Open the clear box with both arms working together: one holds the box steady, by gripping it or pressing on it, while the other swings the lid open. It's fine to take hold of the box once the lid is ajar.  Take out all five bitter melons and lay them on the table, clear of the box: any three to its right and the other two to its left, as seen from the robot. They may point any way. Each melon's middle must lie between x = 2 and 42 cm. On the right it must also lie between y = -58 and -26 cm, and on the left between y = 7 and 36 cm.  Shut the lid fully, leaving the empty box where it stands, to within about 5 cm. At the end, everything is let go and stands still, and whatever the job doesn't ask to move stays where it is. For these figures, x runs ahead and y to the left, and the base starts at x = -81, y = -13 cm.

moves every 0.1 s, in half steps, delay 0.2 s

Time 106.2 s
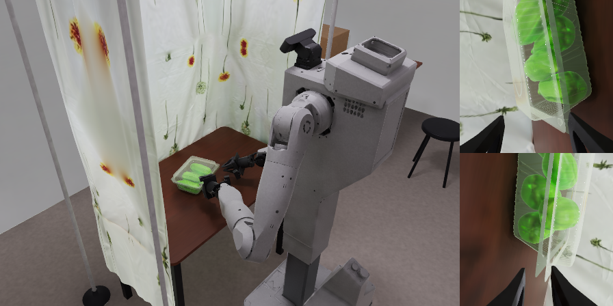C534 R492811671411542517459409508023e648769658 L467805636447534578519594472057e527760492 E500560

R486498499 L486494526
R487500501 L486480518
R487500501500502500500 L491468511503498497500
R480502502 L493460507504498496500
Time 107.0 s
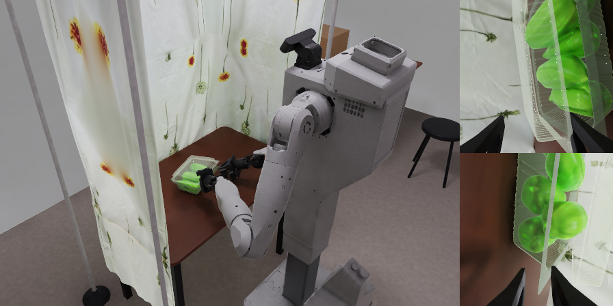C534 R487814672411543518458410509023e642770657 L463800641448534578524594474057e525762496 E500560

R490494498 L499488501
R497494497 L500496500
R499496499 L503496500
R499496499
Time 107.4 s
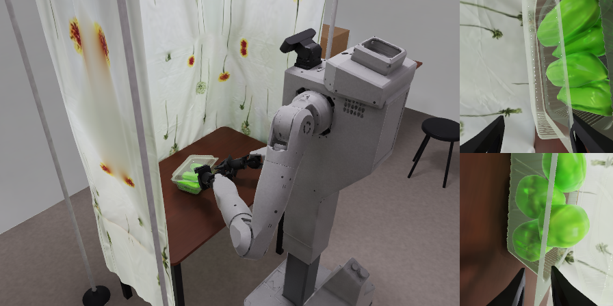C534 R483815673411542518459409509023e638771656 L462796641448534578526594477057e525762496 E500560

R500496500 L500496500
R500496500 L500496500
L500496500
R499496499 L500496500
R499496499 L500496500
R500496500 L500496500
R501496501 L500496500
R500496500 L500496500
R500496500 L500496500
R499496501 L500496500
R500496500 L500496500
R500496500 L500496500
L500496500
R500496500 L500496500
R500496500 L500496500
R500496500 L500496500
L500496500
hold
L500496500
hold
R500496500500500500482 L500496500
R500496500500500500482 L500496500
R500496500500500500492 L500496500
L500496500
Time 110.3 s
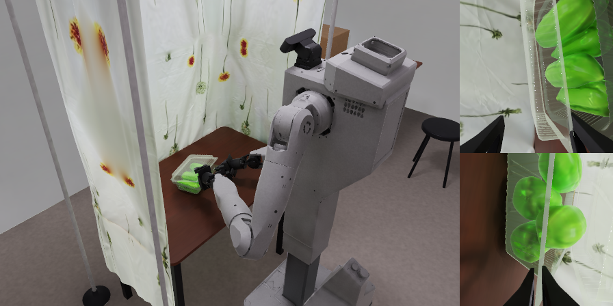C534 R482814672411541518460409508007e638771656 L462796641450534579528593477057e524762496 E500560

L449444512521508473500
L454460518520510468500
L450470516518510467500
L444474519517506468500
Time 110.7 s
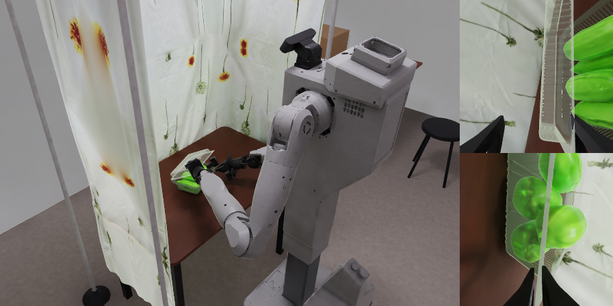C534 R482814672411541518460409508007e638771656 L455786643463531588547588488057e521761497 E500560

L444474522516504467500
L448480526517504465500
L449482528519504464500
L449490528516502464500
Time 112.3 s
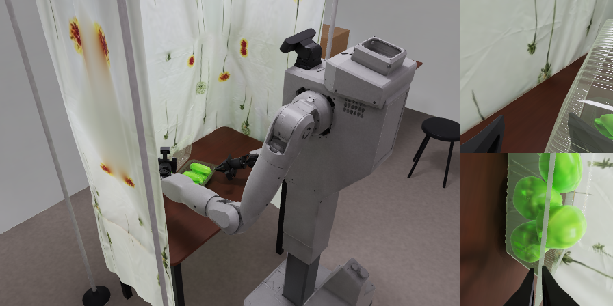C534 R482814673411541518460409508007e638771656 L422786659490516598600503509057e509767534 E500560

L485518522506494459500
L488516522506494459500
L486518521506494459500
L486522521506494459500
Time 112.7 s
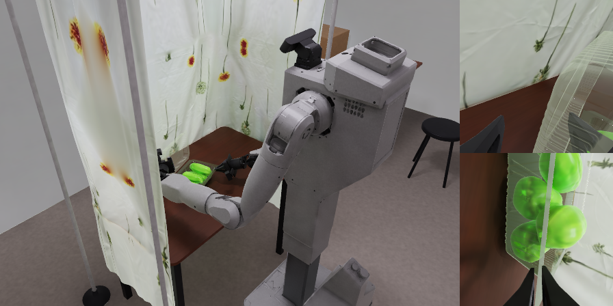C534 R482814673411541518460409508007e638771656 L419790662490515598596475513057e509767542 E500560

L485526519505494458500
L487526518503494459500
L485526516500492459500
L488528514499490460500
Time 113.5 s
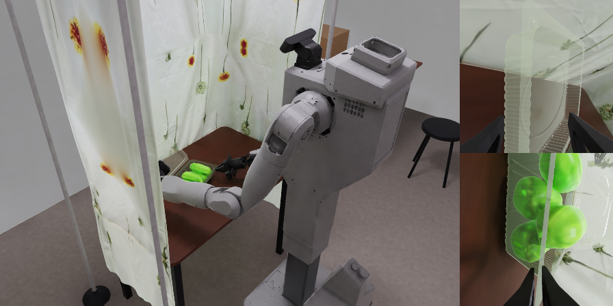C534 R482814673411541518460409508007e638771656 L411802665487520597566428523057e509766557 E500560

L504528510497488462500
R500496500 L507528507496486460500
R499496501 L509526510495486462500
R500496500 L514526509494484464500
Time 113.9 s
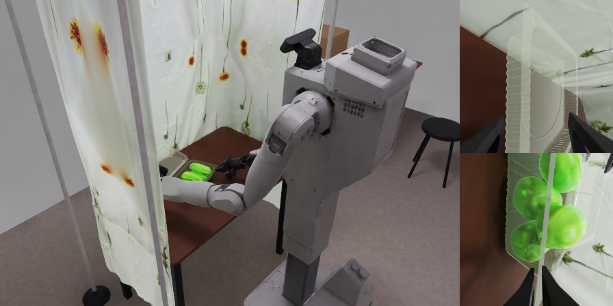C534 R482814673411541518460409508007e638771656 L410809664483527595542415532057e511766563 E500560

L518528508493482466500
L515518470497486476500e533512489
R500496500 L514506435499492487500e529520449
R499496499 L515486421
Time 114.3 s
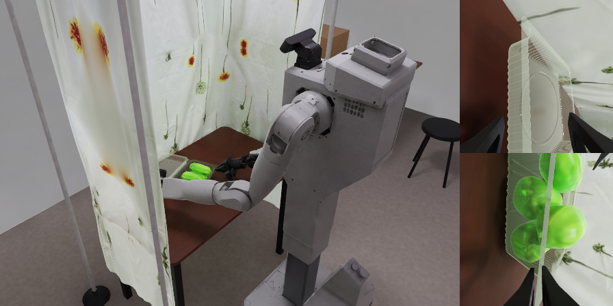C534 R482814673411541518460409508007e638771656 L410815663478536591516410540057e517767568 E500560

R500496500 L509466424494496500500
R500496500 L514462474
R500496500 L515478508e505500485
R500496500 L514498515e496496490
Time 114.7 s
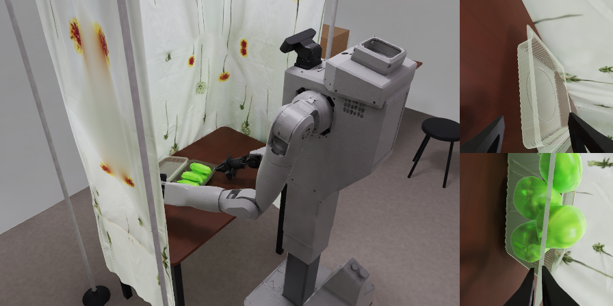C534 R482814673411541518460409509007e638771656 L411812649476539589512410542057e523771561 E500560

R500496500 L506500503
R500496500 L492502488
R500496500 L496502493
R500496500
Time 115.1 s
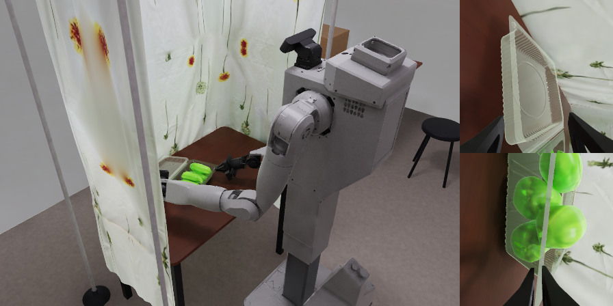C534 R482814673411541518460409509007e638771656 L414810652478537590512409540057e524771560 E500560

R500496500 L504498504
R500496500 L503498503
R500496500 L501496501
R499496501
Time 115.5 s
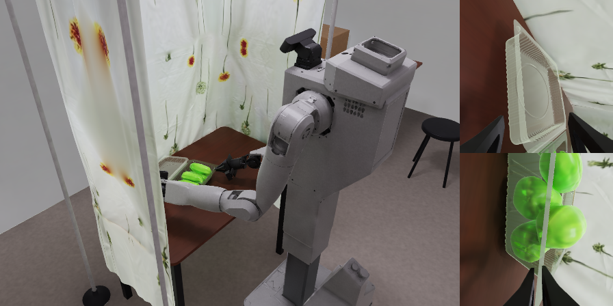C534 R482814673411541518460409509007e638771656 L413810651478537590512409541057e524771559 E500560

R500496500 L501496501
L501496501
L500496500
R500496500 L500496500
R499496501 L500496500
R500496500 L500496500
R500496500 L500496500
hold
R500496500
R500496500
R500496500 L500496500
R500496500 L500496500
R500496500 L500496500
R500496500 L500496500
R499496501500500500540 L504486496496500504515
R500496500500500500540 L512476492490498509515
R524478494493504504540 L520462484482496516509
R551464488486506505534 L529456484479494519500e535512449
R550464484469514507522 L535456484479494519500e531510436
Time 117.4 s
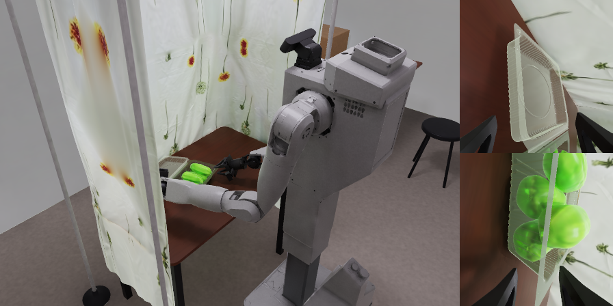C534 R483814672411542518459409509044e639771656 L414807649475542587516413546071e526772557 E500560

R536474486457522510510 L532460473478498520500
R510474488453526511500 L516468458476492522500
R490466474451522515500 L524470470476494522500
R481466477451522515500 L535478479478496520500e519500441
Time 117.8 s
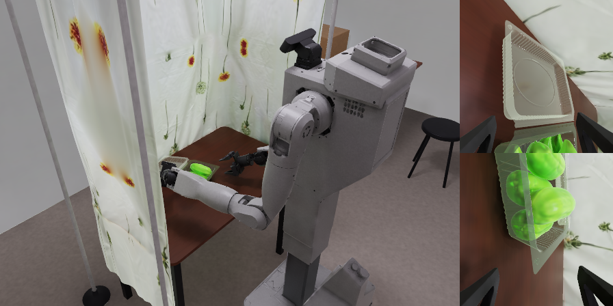C534 R491809673411542520466412534071e646771650 L420800647466551579524423559072e533775549 E500560

R484468482453524514500 L536484480479496519500e513498434
R485470487453526514500 L531490469478496520500
R485472484451526512500 L519492458475492523500
R481474482451526512500 L530494470476494522500
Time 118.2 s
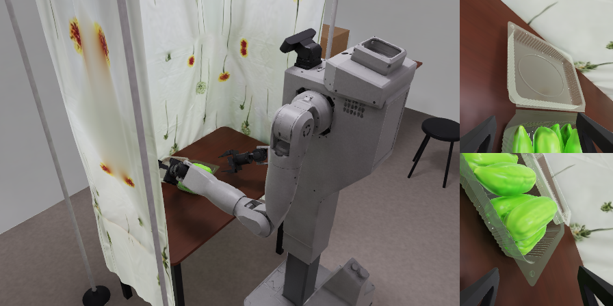C534 R489803670411540520482426565071e644774637 L427796643456556570532437571072e538776540 E500560

R478470485451526512500 L538496479478496520500e519496455
R474472489453528511500 L535500473478494520500e516494453
R472474490454530509500 L530500467478496520500
R464480490454532507500 L528500466477494519500
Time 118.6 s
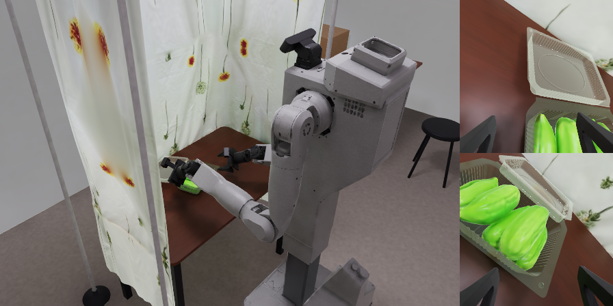C534 R485800669412541523501451587071e637776623 L433796638444559558536455581072e542776533 E500560

R473486492472520505500e459496464 L518498481487496512500e515496481
R485488492490508504500e491498511 L509496498e505496493
R501498504e515500540 L499494499e499496499
R492500518485516498500 L508494488490498509500
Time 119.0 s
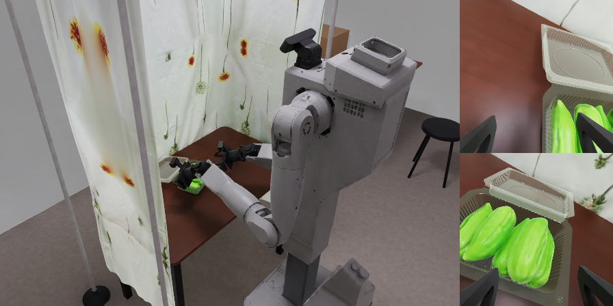C534 R480796666414543526517475595071e627776610 L438797633437560549537469587072e546775527 E500560

R487494512485514498500e476496500 L508496488490498509500e506496489
R482484495489508502500e485498511 L507496496e505496493
R461488493483514499500 L515498489491498508500
R477498513487516495500e462496500 L510496488491498508500e509494489
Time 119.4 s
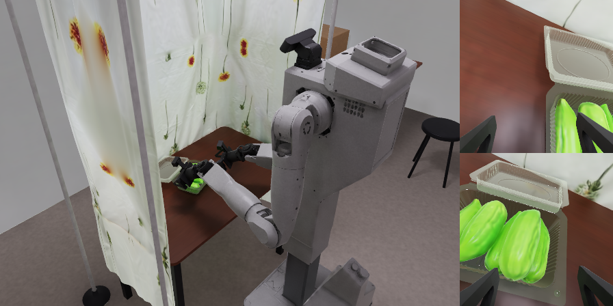C534 R479798668417547530524482595071e626777613 L439797632434560546538474589072e546775526 E500560

R483494511492510497500e477496513 L509498495e506496492
R485482492e499498531 Le500496497
R481496509492512497500 L510496488491498508500
R485500516493514495500e472494502 L509496489491498508500e507494490
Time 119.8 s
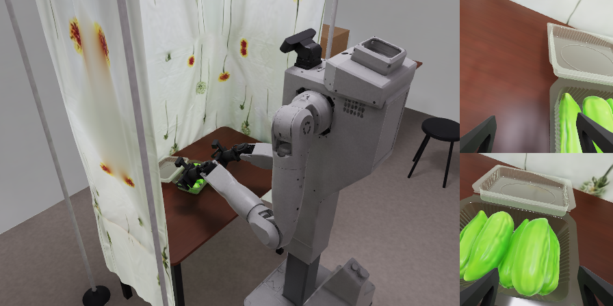C534 R475797667419550530529488595071e621776614 L441798631432559543538479590072e548775524 E500560

R479496501490510498500 L507496496497500506500
R481484491494502503500e487496515 Le501496499
R496492504e499498525 L499494499e500496500
R480498511492510494500 L506496492493498507500
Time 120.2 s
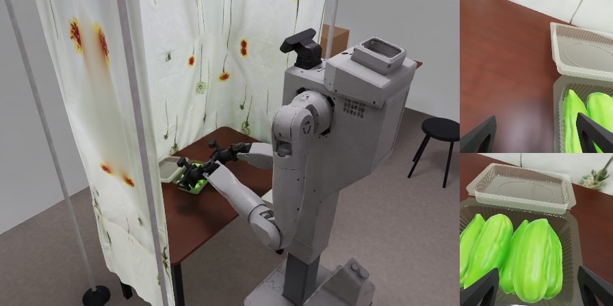C534 R473798668422553533535492594071e618776615 L443798629429558540538483591072e549775523 E500560

R484502512493510493500e470494509 L506496492493498507500e506496497
R482490501494506500500e484496518 L506498497e506496497
R469486496492508500500 L510498493496498504500
R477502513489514494500 L512496492493498507500
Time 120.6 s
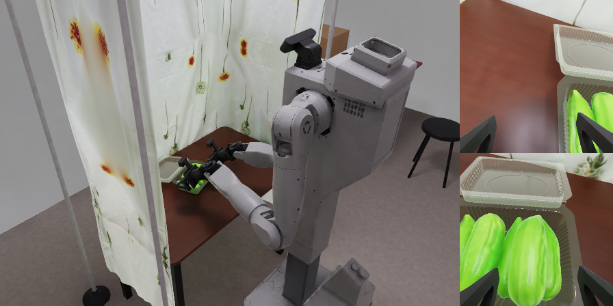C534 R470800669426558535540495592071e614776617 L443798629427557537537487592072e550775523 E500560

R474500510489514494500 L514498492493498507500
R476486495493506501500e474492502 L510500496
R489488494e492496512 L502496496
R501494504 L499494499
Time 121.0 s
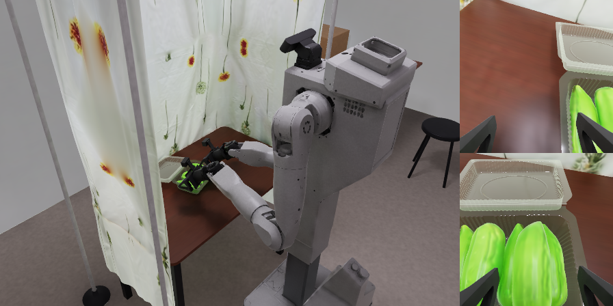C534 R466800670430561536546500589071e608775616 L445798628425556535537492593072e551775522 E500560

R507498513 L499492499
R504496507 L499494499
R500494503 L500496500
R500496503
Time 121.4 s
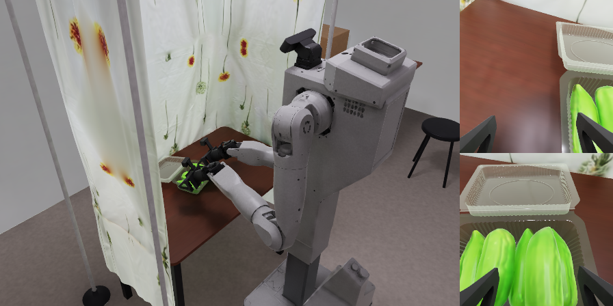C534 R465799669429561535546501589071e607775617 L445798627425556534537492593072e551775522 E500560

R501496501
hold
R500496500
L500496500
R499496501 L500496500
R500496500
R500496500
L500496500
R499496501
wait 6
R500496500
R500496500
R500496500
R497502503494502500493
R493506507487506498493
R490514509482508498495
R480512502480508499500e475492517
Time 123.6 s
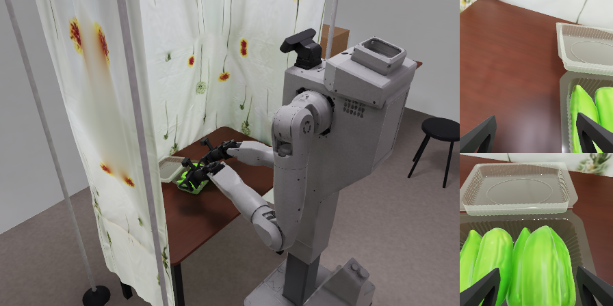C534 R466801670430562536547502588067e606775617 L445798627425556534537493593072e551775522 E500560

R477522499485504498500e480494535
R480530508493500495500
R489532515497502494500
R490526507496500496500e492494535
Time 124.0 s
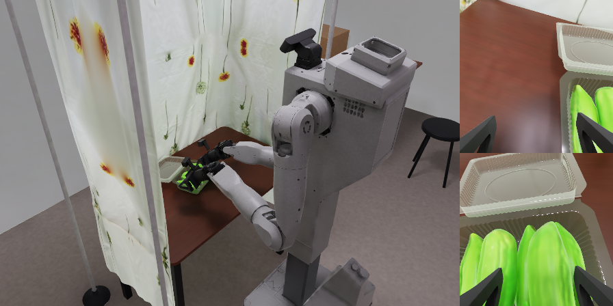C534 R462805670433567531551512585064e602774619 L445798627425556534537493593072e551775522 E500560

R490516498e500496541 L500496500
R491508502 L500496500
R498500513
R498496504
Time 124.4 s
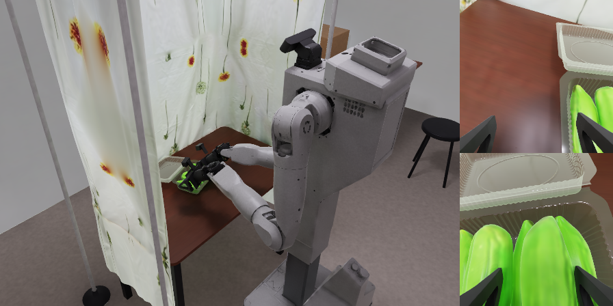C534 R460811671435570529551513585064e600773624 L445798627425556534537493593072e551775522 E500560

R499496499
R500496497
R500496500
R499496499
R499496499
R500496500
R500496500
R500496500 L500496500
R500496500
R500496500
R500496500
R500496500 L500496500
R500496500
R500496500
R500496500
R500496500 L500496500
hold
R500496500 L500496500
R500496500 L499496501
R500496500
L500496500
L500496500
L500496500
R500496500499500499466 L500496500
R500498500500500497466 L500496500
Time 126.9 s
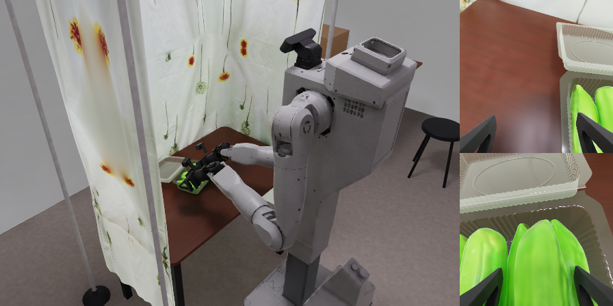C534 R460811672435570529551512585064e600773625 L445798627425556534537493593072e551775522 E500560

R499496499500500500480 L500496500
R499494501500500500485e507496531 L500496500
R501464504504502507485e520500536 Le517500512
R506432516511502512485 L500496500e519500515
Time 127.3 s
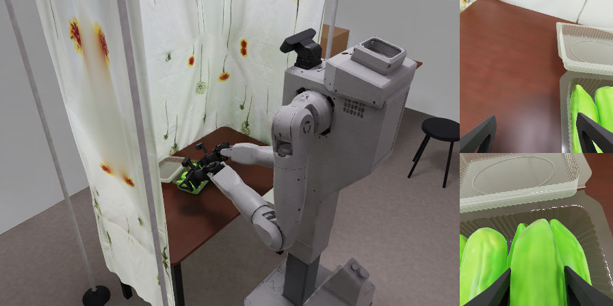C534 R460811672435570529552513585046e600773626 L445798627425556534537493593072e551775522 E500560

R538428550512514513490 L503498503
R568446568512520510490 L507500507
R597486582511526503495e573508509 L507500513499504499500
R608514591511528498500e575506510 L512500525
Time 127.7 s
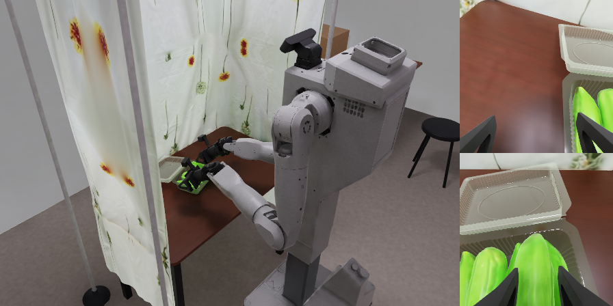C534 R463799678431562537555512583031e605774630 L445798627424556534536493593072e553775523 E500560

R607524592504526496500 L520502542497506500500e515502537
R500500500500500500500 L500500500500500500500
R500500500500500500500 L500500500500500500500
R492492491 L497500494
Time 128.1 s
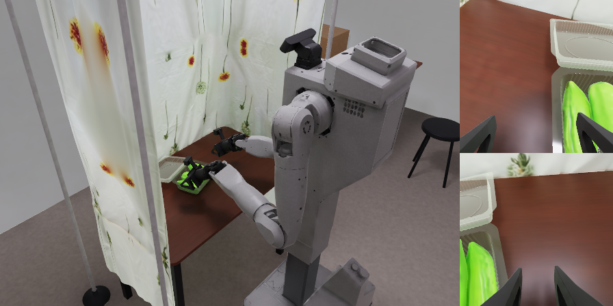C534 R482801696440560552568505573029e616776632 L448799631425557535539494592072e554775525 E500560

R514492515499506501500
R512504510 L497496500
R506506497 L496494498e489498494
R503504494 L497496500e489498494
